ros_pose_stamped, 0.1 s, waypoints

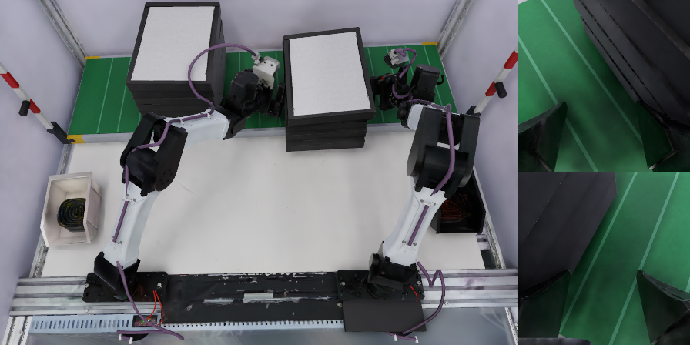R 530 -348 81, 81 42 -41, 43 -90 -8, 72. L 537 -57 70, 78 -50 -38, -53 -85 1, 73. Camera -177 -51 953, 46 3 -89, 0 -100 -4
right_pose: {position: {x: 0.5295, y: -0.3479, z: 0.0813}, orientation: {x: -0.822, y: -0.162, z: -0.523, w: 0.153}}
right_gripper: {position: 0.0722}
left_pose: {position: {x: 0.5373, y: -0.0571, z: 0.0702}, orientation: {x: 0.799, y: -0.226, z: 0.533, w: 0.160}}
left_gripper: {position: 0.0732}

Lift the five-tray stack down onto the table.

right_pose: {position: {x: 0.4596, y: -0.2878, z: 0.1013}, orientation: {x: -0.786, y: -0.210, z: -0.542, w: 0.209}}
right_gripper: {position: 0.0739}
left_pose: {position: {x: 0.4573, y: -0.0670, z: 0.1302}, orientation: {x: 0.750, y: -0.226, z: 0.583, w: 0.216}}
left_gripper: {position: 0.0737}
